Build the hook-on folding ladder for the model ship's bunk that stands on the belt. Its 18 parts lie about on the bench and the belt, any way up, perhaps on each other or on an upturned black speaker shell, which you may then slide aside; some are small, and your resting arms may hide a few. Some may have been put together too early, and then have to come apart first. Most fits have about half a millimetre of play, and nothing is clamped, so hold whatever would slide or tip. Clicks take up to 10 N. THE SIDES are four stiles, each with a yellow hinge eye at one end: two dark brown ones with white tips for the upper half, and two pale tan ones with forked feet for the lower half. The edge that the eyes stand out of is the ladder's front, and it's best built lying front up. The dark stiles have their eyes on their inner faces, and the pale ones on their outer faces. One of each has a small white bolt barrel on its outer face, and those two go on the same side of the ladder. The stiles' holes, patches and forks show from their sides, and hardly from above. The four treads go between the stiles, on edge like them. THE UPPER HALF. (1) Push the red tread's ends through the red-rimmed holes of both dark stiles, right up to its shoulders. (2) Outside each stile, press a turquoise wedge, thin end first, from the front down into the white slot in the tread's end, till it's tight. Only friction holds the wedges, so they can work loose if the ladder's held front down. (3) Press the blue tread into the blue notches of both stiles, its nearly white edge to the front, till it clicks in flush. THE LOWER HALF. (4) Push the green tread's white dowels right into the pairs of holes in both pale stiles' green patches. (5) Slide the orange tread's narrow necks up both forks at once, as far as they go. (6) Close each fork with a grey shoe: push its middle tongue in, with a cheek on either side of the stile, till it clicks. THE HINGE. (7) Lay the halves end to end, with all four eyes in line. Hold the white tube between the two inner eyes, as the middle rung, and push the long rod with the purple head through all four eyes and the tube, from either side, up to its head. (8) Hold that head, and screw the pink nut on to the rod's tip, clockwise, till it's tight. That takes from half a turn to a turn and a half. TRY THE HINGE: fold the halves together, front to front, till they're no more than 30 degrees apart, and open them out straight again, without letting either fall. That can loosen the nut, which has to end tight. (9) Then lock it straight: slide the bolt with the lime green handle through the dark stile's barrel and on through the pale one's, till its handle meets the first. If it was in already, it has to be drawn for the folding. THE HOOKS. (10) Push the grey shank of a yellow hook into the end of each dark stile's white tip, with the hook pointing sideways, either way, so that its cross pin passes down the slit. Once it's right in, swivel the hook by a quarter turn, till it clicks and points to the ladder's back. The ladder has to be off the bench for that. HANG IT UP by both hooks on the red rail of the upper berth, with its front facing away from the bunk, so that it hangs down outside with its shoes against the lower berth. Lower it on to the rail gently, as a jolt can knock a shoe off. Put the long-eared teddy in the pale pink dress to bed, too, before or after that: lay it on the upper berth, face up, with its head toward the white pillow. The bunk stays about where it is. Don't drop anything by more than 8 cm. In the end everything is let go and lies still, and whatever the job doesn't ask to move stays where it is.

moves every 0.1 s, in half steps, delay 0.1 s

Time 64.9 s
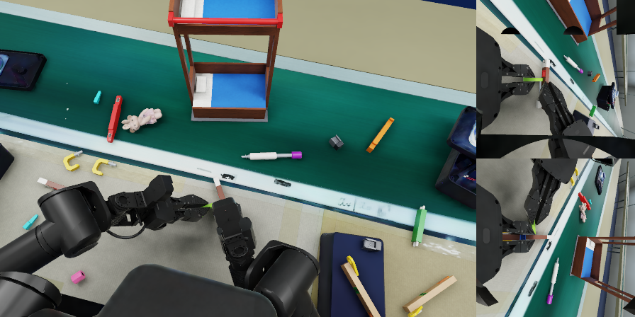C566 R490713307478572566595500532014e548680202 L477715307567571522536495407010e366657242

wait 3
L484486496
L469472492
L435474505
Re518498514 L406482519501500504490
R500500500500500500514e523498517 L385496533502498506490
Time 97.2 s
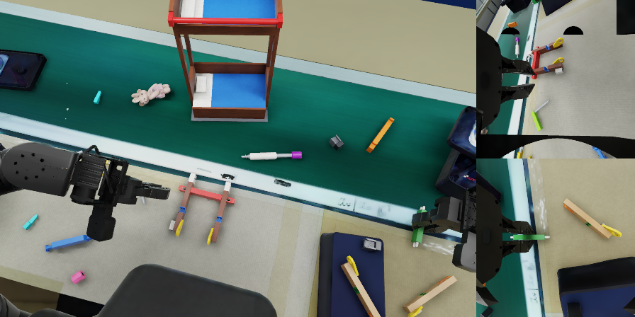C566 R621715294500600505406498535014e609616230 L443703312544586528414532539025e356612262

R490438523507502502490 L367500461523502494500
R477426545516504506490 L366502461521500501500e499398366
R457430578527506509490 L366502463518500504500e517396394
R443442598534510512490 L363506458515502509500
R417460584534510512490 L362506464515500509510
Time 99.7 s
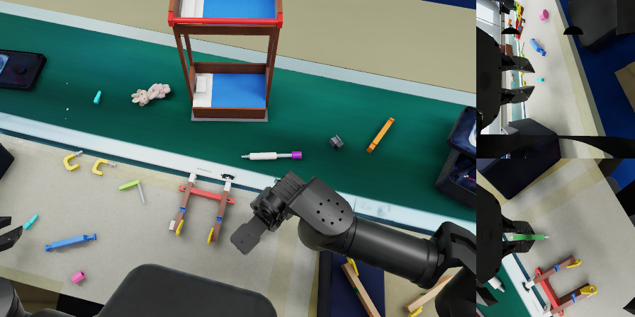C566 R518713296500600501428499569014e592638249 L356707292539570559416500554038e355589211

R501502498
R501504496
R501504496
hold
hold
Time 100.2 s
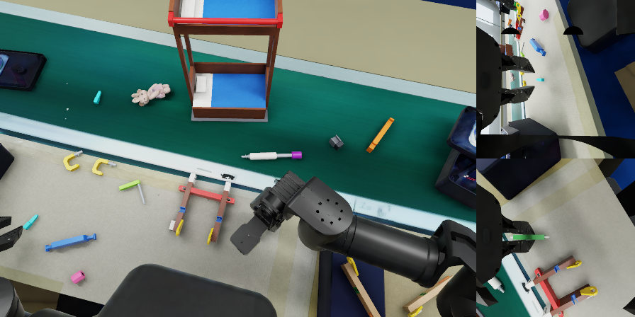C566 R518714296500600501428500569014e592637249 L356707292539570559416500554038e355589211

hold
hold
R500506500 L501508504
R500510500 L503516505
R500514500 L506530507
R499516498498500501490 L506542509500502500500
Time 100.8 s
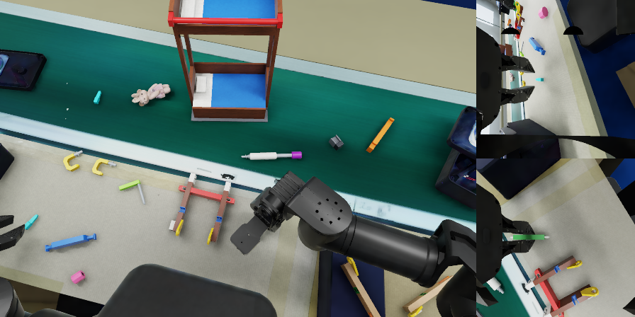C566 R518715296500600500428500570014e592637249 L356709293539570560416500555038e355591212

R501510498498500501514 L506534507
R502504499500500500513e502488506 L503524503
R499502498500500500511e502486508 L500512500500500500461
R502498501499500498505 L499506498500500500461
R502482499 L499502496500498500471
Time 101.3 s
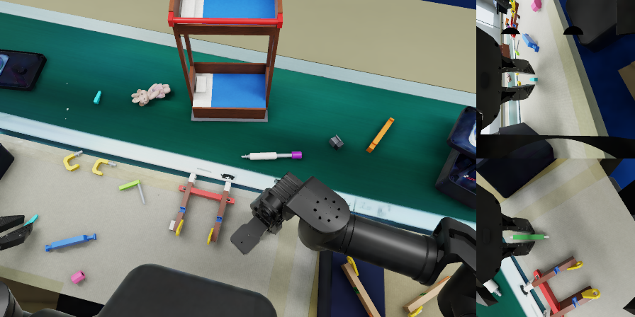C566 R518716296500600500428500570026e593635250 L357715295540570560417500556010e353596216

R500468500 L501504496500500500490
R501446504500508506500 L499504496498500501490e498496509
R506434507499516511500 L499502496498500501490
R512454515496536524510 L499484496
R513478519491554537510e537494445 L499466496
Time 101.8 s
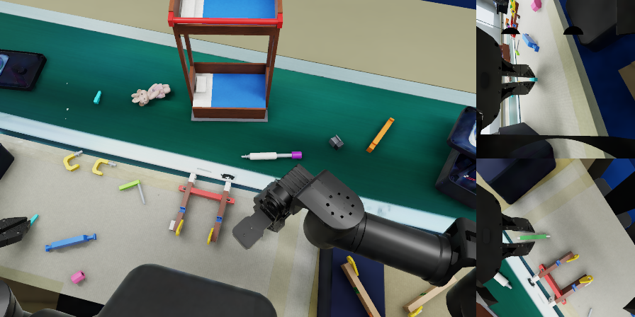C566 R517705297490599498438495578029e596633246 L357715294540570559417500556010e353594215

R521496517486564541515e538502432 L514448505495488491490
R522498519486566541511 L529442509492480484490
R519500518487566543513 L560456515484466471490
R521500517487564543509 L577476519477452459490e508458521
R523502515487558537505 L594486519476450455490e501470529
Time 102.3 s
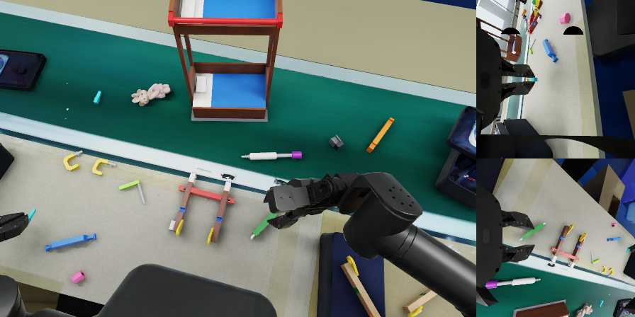C566 R520703302450587505495492600048e604633230 L367704297538569562408525529010e356585213

R522502513488552532500 L589492516474450455490
R514502507492534523500 L590494518475450453490
R511504503495520512500 L588494520476450455490
R504502501497510505500 L588494520476450455490
R504502499 L588492520477450454490e491514519
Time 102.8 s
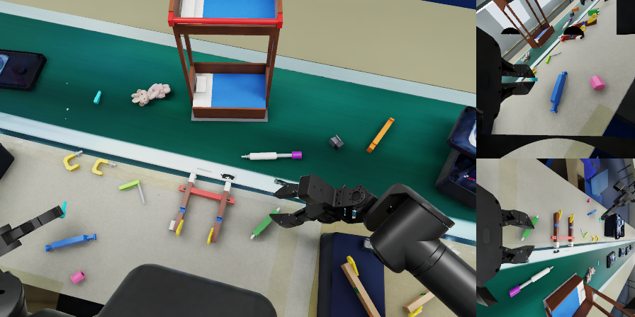C566 R523703304438577515524500597049e607633221 L388703302535569564426562475010e355585217

L586494519477450452490e489518520
L587498514477450452490
L585496517477448452490
L587494516477448452490
L587492516477448452490
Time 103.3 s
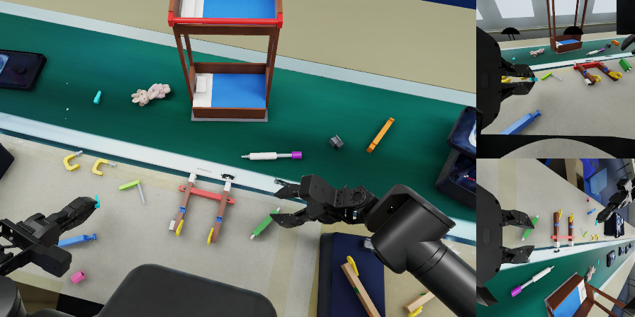C566 R523704304438577515524500597049e607633220 L409701307533567567481574435010e352593220

L589492516476450450490e485550529
L589492516479450452490e484558541
L587494514477450454490
L590492513477450452490
L590490520479450452490
